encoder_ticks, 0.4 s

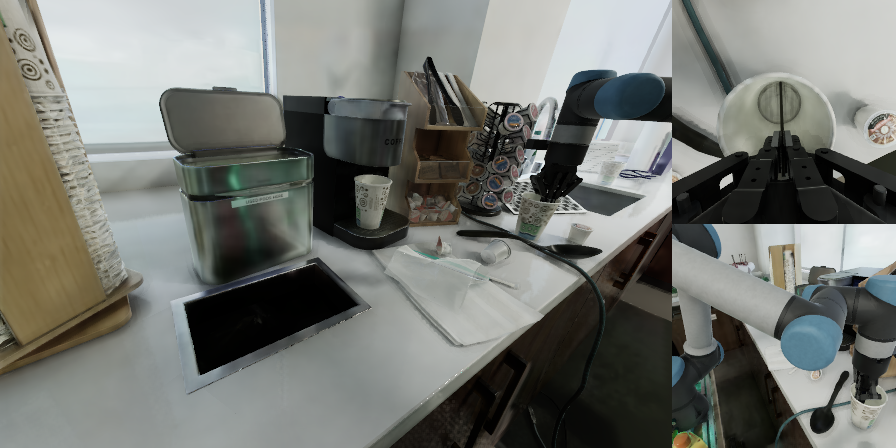R joints -228 -73 95 -110 -91 341, 484 -347 102, -3 2 -100, -50 -87 0, 3. Camera 264 484 324, 73 -53 -42, -57 -82 5
-550,1222,3126,794,1017,5933,3

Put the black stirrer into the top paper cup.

-550,1191,3052,900,1017,5931,0
